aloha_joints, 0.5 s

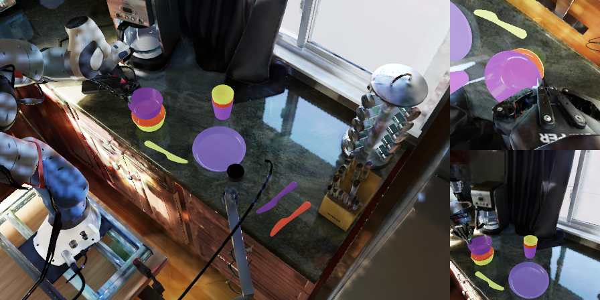R joints 1 -24 25 -155 -8 136 -4, 378 128 119, 14 -22 -97, -54 80 -26, 2. Camera -148 -750 1292, 42 35 -84, 65 -76 0
[0.022, -0.424, 0.436, -2.705, -0.137, 2.372, -0.076, 0.03]

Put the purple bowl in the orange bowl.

[-0.015, -0.342, 0.470, -2.732, -0.191, 2.473, -0.020, 0.00]
